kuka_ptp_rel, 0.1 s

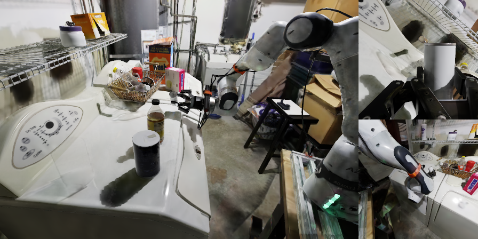R joints -35 38 9 -116 126 102 -20, 715 -134 87, 90 41 14, 25 -75 61, 41. Camera 345 625 468, 34 -79 -52, -90 -43 5

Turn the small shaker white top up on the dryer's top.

PTP_REL {A1 1.35, A2 -0.94, A3 -0.72, A4 -0.34, A5 0.12, A6 0.99, A7 -7.34}
GRIP(0.9)
